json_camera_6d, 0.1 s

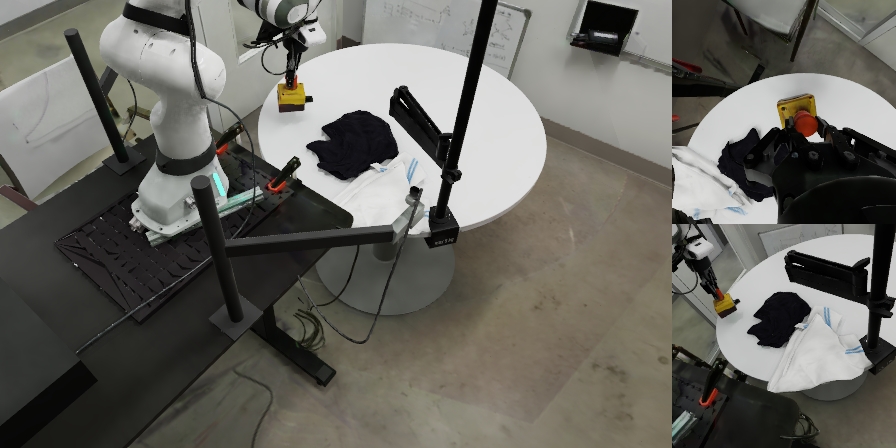R -131 -426 1527, -17 62 77, 10 -76 64, 38. Camera 1054, 0 -64 -77
{"arm": {"position": [-0.131, -0.426, 1.527], "rotation": [-0.980, -0.185, -0.072, 0.098, -0.765, 0.637], "gripper": 0.038}}

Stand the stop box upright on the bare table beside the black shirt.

{"arm": {"position": [-0.127, -0.405, 1.578], "rotation": [-0.976, -0.212, -0.051, 0.132, -0.762, 0.634], "gripper": 0.000}}
